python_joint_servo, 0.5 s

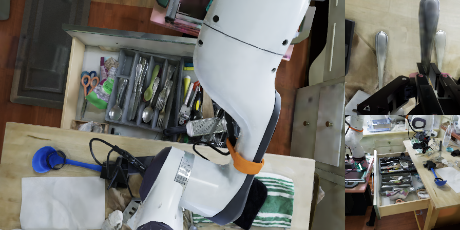R joints -6 23 0 -97 0 119 -26, 654 -61 68, -2 1 -100, -35 94 2, 14. Camera 477 -90 751, -3 -1 -100, -28 96 -1
arm.servo_j([-0.105, 0.399, 0.008, -1.688, 0.001, 2.077, -0.455])
arm.gripper.move(0.014)

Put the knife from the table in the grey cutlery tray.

arm.servo_j([-0.220, 0.045, -0.083, -2.162, 0.007, 2.204, -0.540])
arm.gripper.move(0.000)
